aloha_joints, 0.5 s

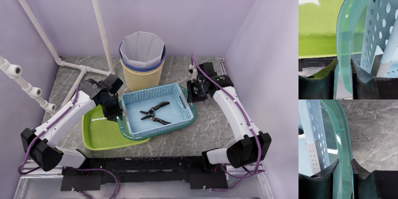R joints 13 78 77 -63 -6 5, 272 -220 197, 40 20 -90, 21 -97 -13, 19. L joints -37 80 80 -77 2 -53, 180 125 196, 16 -17 -97, 25 -94 21, 19. Camera -170 16 954, 51 -4 -86, -2 -100 3
[-0.638, 1.390, 1.394, -1.347, 0.041, -0.922, 0.21, 0.233, 1.369, 1.349, -1.107, -0.103, 0.079, 0.21]

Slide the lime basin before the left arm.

[-0.885, 1.571, 1.561, -1.362, -0.048, -1.263, 0.00, -0.059, 1.441, 1.390, -1.144, -0.304, -0.288, 0.00]
